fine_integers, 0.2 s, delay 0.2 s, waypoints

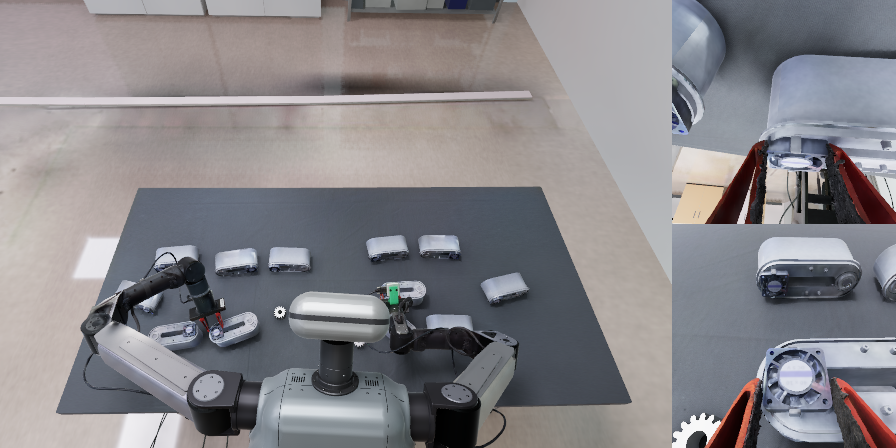R 425 -173 86, 86 7 -51, 11 -99 5, 38. L 274 389 91, -42 -20 -88, 41 -91 1, 38. Camera -129 7 1303, 57 1 -82, 5 -100 2
42515,-17277,8637,-27167,-1885,-15500,3844,27434,38903,9082,28834,6063,-7083,3849

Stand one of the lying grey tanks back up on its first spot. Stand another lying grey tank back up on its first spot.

42450,-17644,8094,-26985,-907,-15589,0,27335,38874,8519,28706,6078,-7337,0
